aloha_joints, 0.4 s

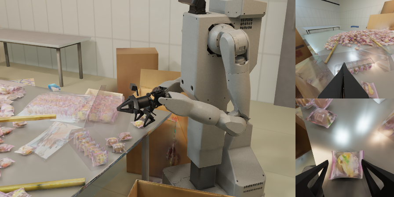R joints 32 -24 12 125 -19 -46 -9, 355 -171 25, 63 19 -75, 28 -96 0, 89. L joints -9 5 -10 -123 4 33 -9, 570 147 264, 98 -7 -17, -7 -100 0, 0. Camera 971 1634 876, -32 -88 -34, -94 35 0
[-0.161, 0.081, -0.170, -2.151, 0.077, 0.582, -0.151, 0.00, 0.567, -0.414, 0.213, 2.184, -0.334, -0.799, -0.154, 0.99]

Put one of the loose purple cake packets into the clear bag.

[-0.156, 0.084, -0.168, -2.154, 0.081, 0.592, -0.145, 0.00, 0.557, -0.430, 0.227, 2.172, -0.351, -0.787, -0.168, 0.88]
